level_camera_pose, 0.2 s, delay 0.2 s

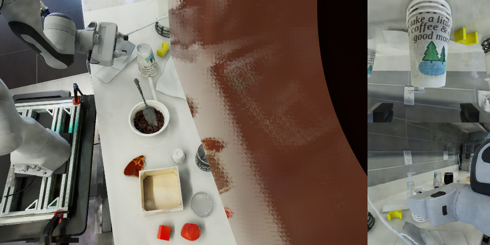R -232 689 690, 99 14 3, -3 1 100, 68. Camera 844, 0 89 45, 100 0 0
R442672422599514503497501600068

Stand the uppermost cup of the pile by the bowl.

R441673423599512504496500600068
